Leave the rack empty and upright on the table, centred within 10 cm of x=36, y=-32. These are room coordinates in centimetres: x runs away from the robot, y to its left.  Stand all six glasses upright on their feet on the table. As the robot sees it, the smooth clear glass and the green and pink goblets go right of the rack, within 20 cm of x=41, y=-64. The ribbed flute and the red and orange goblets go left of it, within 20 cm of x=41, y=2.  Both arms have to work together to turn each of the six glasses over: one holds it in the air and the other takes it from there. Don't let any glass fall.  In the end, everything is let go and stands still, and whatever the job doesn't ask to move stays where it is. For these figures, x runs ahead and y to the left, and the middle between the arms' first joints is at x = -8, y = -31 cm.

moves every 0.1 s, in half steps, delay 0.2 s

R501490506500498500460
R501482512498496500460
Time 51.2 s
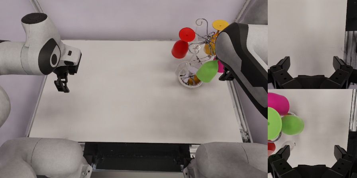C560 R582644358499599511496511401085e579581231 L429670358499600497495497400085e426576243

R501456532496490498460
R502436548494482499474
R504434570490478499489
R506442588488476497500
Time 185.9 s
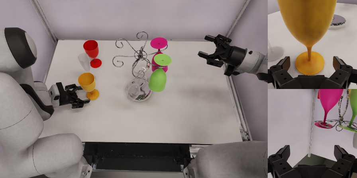C560 R570643390410498544456509411085e592569275 L433724375580544540545500411085e411583323

L489334513500536496500
L499340530500534498500
L510350545498530498500
L519362552496528500500
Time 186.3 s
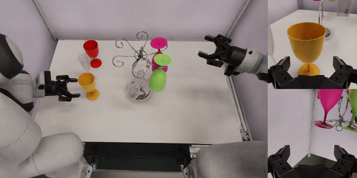C560 R570643390410498544456509411085e592569275 L429701374587542526528501404085e413574306

L533372557496528502500
L542378558496528504500
L551384558497528510500
L559386555497528514500
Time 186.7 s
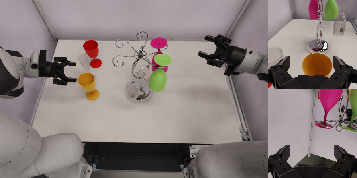C560 R570643390410498544456509411085e592569275 L432679383590541516517503401085e417570295

L571392552500528518500
L579396549500528522500
L586402544502528526500
L588408544503528528500
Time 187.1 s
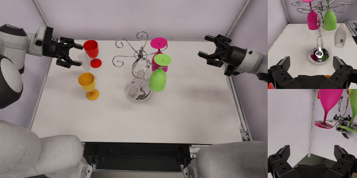C560 R570643390410498544456509411085e592569275 L443660392588547507505506400085e421569290

L591414548505526532500
L589418552505526532500
L595424552507526535500
L599430549507528537500
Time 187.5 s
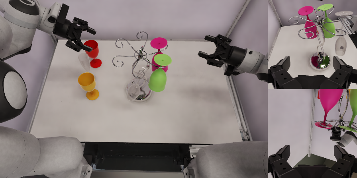C560 R570643390410498544456509411085e592569275 L459644398582557497490510401085e425569287

L594452544507528535500
L586470538505526534500
L576490539503524532500
L572508536503524532500
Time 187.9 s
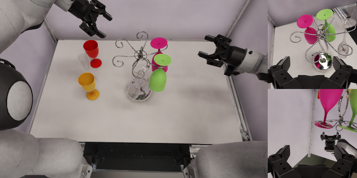C560 R570643390410498544456509411085e592569275 L476631401570571492475514404085e428569288

L576516535503526532500
L569520532503524530500
L573524527505524532500
L574528523505524534500
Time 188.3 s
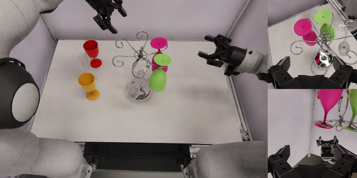C560 R570643390410498544456509411085e592569275 L489628401558581487461514409085e430569291

L566530522505522530500
L572530521505522530500
L574532521505522532500
L568532524505520530500
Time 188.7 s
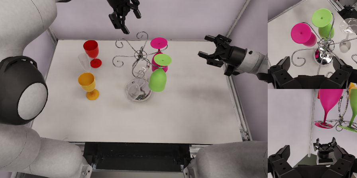C560 R570643390410498544456509411085e592569275 L502629400544589485448512416085e434570296

L574532521505522532500
L574532521505522532500
L568532522503520530500
L558538521500516526500
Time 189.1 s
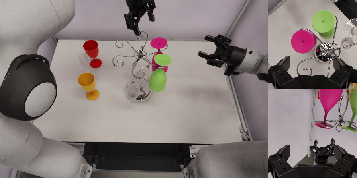C560 R570643390410498544456509411085e592569275 L514631399529595487437509423085e438572301

L544544522500512522500
L528546524498510520500
L518544522498506518500
L514540523497504516500
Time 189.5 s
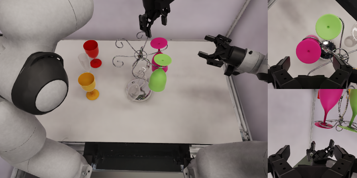C560 R570643390410498544456509411085e592569275 L524633397518598489429505430085e443575306

L508532521497502512500
L502532522495500511500
L496534522495500509500
L494538523495498509500
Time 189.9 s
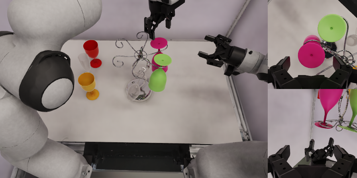C560 R570643390410498544456509411085e592569275 L528636397514598489426503433085e445576309

L494542521497498508500
L494540521497498508500
L494538521497498508500
L494534521499498508500
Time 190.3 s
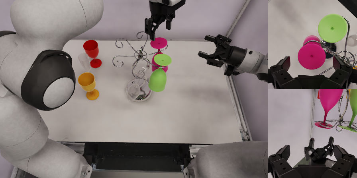C560 R570643390410498544456509411085e592569275 L528638397514598488426502433085e445577310

L492532521499498508500
L494530519499498508500
L494528519499498506500
L495526516497498506500
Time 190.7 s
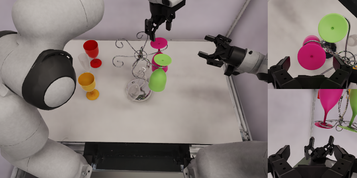C560 R570643390410498544456509411085e592569275 L528639397513598488426502433085e446577310

L499518514
L501506512
L503496508
L500490502
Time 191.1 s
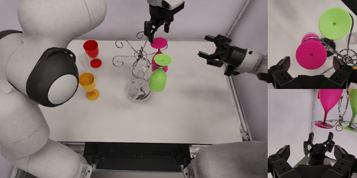C560 R570643390410498544456509411085e592569275 L527643399510599487426499432085e447578312

L498490496
L495492494
L495498494
L496500496
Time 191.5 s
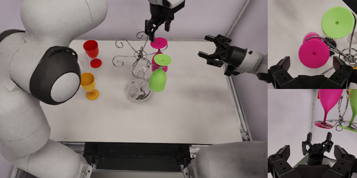C560 R570643390410498544456509411085e592569275 L528643400510599487426499432085e447579314

L498502496
L498502498
hold
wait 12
L500508498502500498500
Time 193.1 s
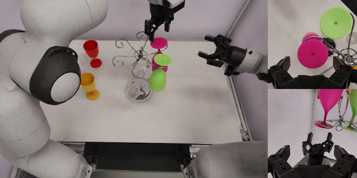C560 R570643390410498544456509411085e592569275 L527643400510599487426498432085e447579314

L498518496504500496500
L497528494503502494500
L497534490503502494500
L495524490501502494500
L497518490501504494500
L497514490501504494500
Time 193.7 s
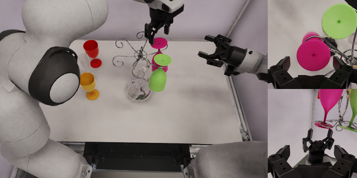C560 R570643390410498544456509411085e592569275 L527647400510599488427499432085e447578313

L499510492501504494500
L501510492501504494500
L501512494501504494500
L503512494501504494500
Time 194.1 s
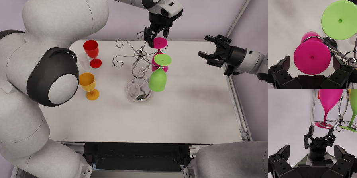C560 R570643390410498544456509411085e592569275 L527651399510599488427499432085e447578312

L503510494499504494500
L503506494499504494500
L503502494499504494500
L506498495501504492500
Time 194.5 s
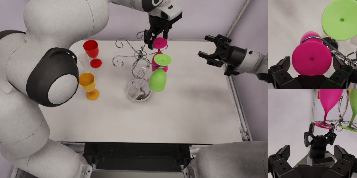C560 R570643390410498544456509411085e592569275 L527653399510599489427499431085e447578312

L506496495501504492500
L504494496501504492500
L503494494499506494500
L501494494499504494500
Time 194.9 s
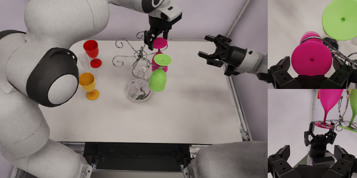C560 R570643390410498544456509411085e592569275 L527654399510599489427500431085e446578312

L500496496
hold
hold
hold
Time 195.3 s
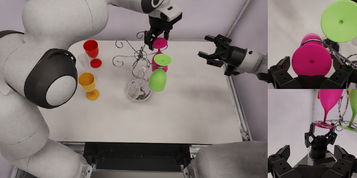C560 R570643390410498544456509411085e592569275 L528653398512599489426502433085e446577311

hold
hold
hold
L504500500
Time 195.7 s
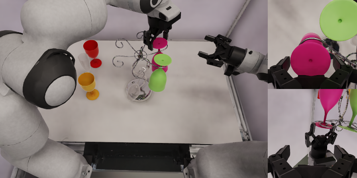C560 R570643390410498544456509411085e592569275 L527653398513599489426502433085e446577311

L504500500
L504500500
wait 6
L500500504500500500460
L500500504500500500460
L500500502500500500460
L500500502500500500460
L500500502500500500460
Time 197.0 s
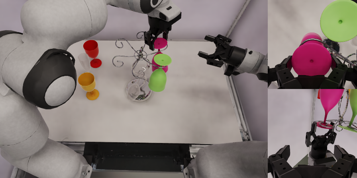C560 R570643390410498544456509411085e592569275 L527653398513599489426502433073e446577311

L500500502500500500460
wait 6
L502494498
L500488498502498498490
L499474494504494496490
L497462492507492493490
L497460488507484493490
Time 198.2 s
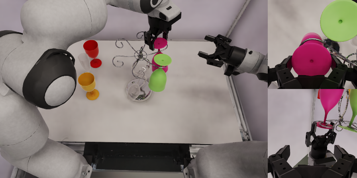C560 R570643390410498544456509411085e592569275 L528653398513598489426503433073e446577310

L495464484507478493490
L492474483505472493490
L492484481505468493490
L490490481503466494490
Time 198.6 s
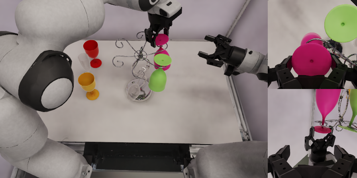C560 R570643390410498544456509411085e592569275 L529648399518598493430508429073e445576308

L490492481503466494490
L488492481503466494490
L488490481503466494490
L488490481503466494490
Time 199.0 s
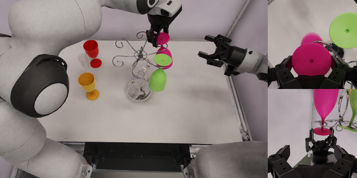C560 R570643390410498544456509411085e592569275 L530647399522597498441511420073e443574305

L490490481503466494490
L492492481503466492490
L496494480501466492490
L500498480501466492490
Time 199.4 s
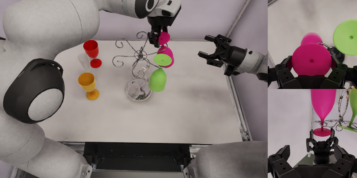C560 R570643390410498544456509411085e592569275 L530646399526597503454514412073e442573302

L502498480499466492490
L504498480499466492490
L504498480499468492490
L502496482501474494490
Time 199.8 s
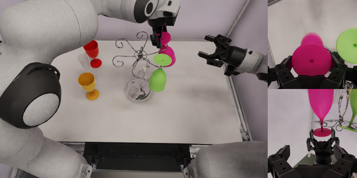C560 R570643390410498544456509411085e592569275 L531646399529596507469516406073e441572299

L502494482501480494490
L501492484502486496490
L499492484502490498490
L499490484502494498490
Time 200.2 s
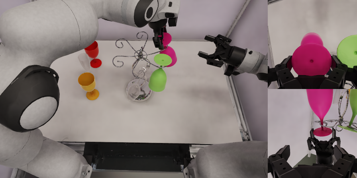C560 R570643390410498544456509411085e592569275 L532647398530595509479516403073e441572298

L499490484502494498490
L497492486
L495494488
L495498492
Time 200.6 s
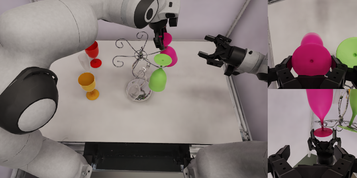C560 R570643390410498544456509411085e592569275 L532646397531595510482517403073e441571297

L496502498
L498504502
L500504504
L502504504
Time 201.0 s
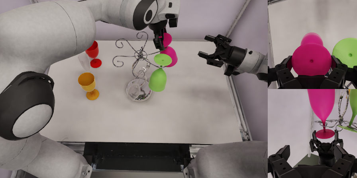C560 R570643390410498544456509411085e592569275 L531645396531594511483517403073e440571294

L504502504
L504502502
L504502504
L504502504
L504502504
L504502504
L504502504
L504502504
L504502504
L504500504
L502498504
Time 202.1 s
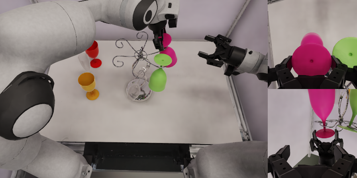C560 R570643390410498544456509411085e592569275 L531646396531595511483517403073e440571294

L502498504
L502496502
hold
hold
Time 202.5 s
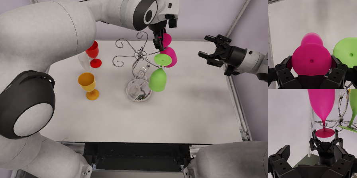C560 R570643390410498544456509411085e592569276 L531646396531594511483517403073e440571295

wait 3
L500502496
L501500492
L501500486
L500500482
L496500478
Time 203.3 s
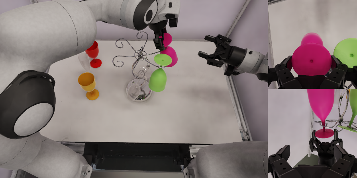C560 R570643390410498544456509411085e592569276 L532646396531594511483517403073e440571295

L494500474
L487500473
L485500471
L483498473
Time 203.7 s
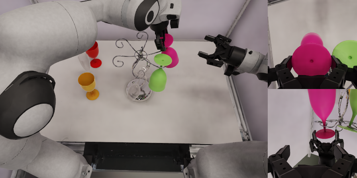C560 R570643390410498544456509411085e592569276 L533646395531594511482517403073e440571295

L482496476
L482496478
L482494480
L482496482
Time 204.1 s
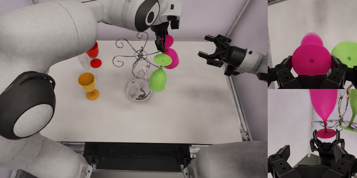C560 R570643390410498544456509411085e592569276 L533647394531594510482516403073e440571294

L487496487
L491498493
L496500500
L501502506
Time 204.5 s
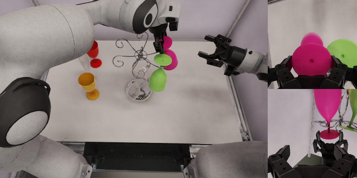C560 R570643390410498544456509411085e592569276 L531646391531595511482517403073e439570291

L503504510
L503504510
L503502510
L503502508
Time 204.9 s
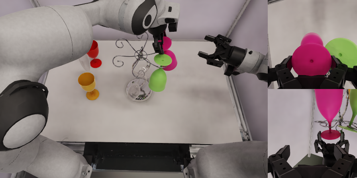C560 R570643390410498544456509411085e592569276 L531646391531595511483517403073e438570290

L505504506
L505504506
L505504506
L505502506
L504500504
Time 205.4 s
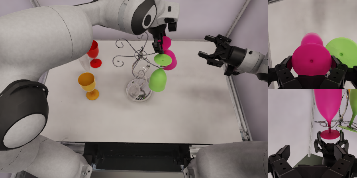C560 R570643390410498544456509411085e592569276 L530646391531594511483517403073e438570290

L504498504
L504496504
L504496502
L502496502
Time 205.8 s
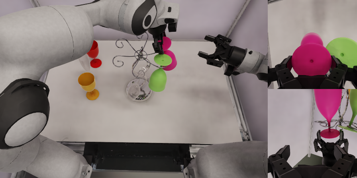C560 R570643390410498544456509411085e592569276 L531646391531594511483517403073e439570291

hold
hold
hold
hold
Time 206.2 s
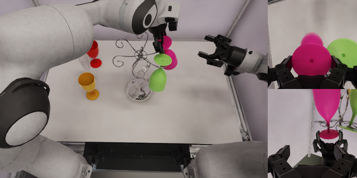C560 R570643390410498544456509411085e592569276 L531646392531594511483517403073e439570291

L495500492
L491498489
L481496488
L470494485
L458494484
L452492482
L454492480
L454494478
L454496478
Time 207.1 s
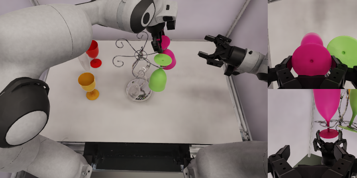C560 R570643390410498544456509411085e592569276 L529646393531594510485516402073e438570291

L454496478
L456496478
L456496480
L458496480
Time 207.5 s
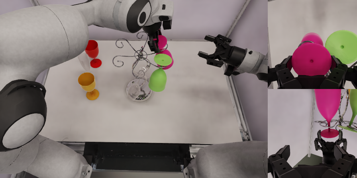C560 R570643390410498544456509411085e592569276 L526645393531594511485516402073e437569289

L462498479
L468498479
L474498478
L476496478
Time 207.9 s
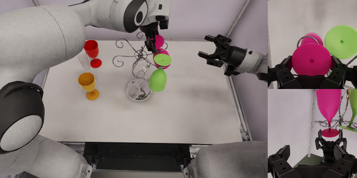C560 R570643390410498544456509411085e592569276 L523645393531594511485516402073e436569288

L478496478
L478496482
L485496485
L491498491
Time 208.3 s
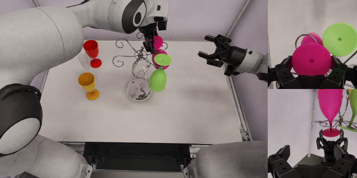C560 R570643390410498544456509411085e592569276 L521645391531594511484516403073e436569286

hold
L504502502
L507502505
L507502505
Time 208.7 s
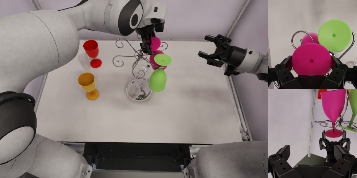C560 R570643390410498544456509411085e592569276 L519645389531594511483517403073e434569283

L507502505
L507502505
L507502505
L507502505
L507502505
L507502505
L507502505
L507500505
L507498505
L504498504
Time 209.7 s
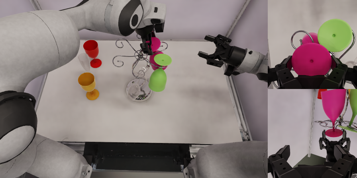C560 R570643390410498544456509411085e592569276 L519645389531595511483517403073e435569284

L502498502
hold
hold
hold
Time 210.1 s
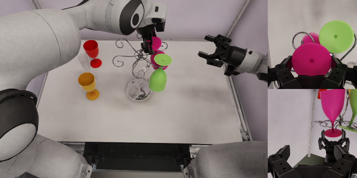C560 R570643390410498544456509411085e592569276 L520645390531594511483517403073e435569284

R500500500500502500462 L497500508
R500500500500502500462 L495500516
R500500500500502500463 L495500529
R500500500500502500478 L496500539
R500500500500502500494 L494502547
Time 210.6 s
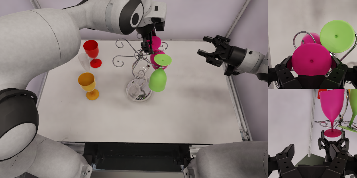C560 R570643390410498544456509411061e592569276 L520645391531594511483517403073e435569285

L495502551
L495502555
L497502558
L513502555
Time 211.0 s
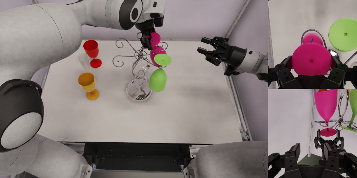C560 R570643390410498544456509411047e592569276 L520645397532594511484517403073e436569289

L529502552
L548500546501502506490
L564500538501500506490
L581496527496500504490
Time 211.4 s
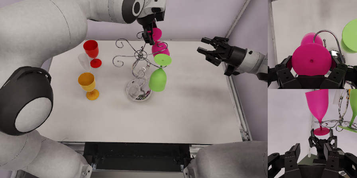C560 R570643390410498544456509411047e592569276 L522645404533594511483518403073e439571296

L592494518494498505490
L572492514494498505490
L566482496488500501490
L562474478484502497490
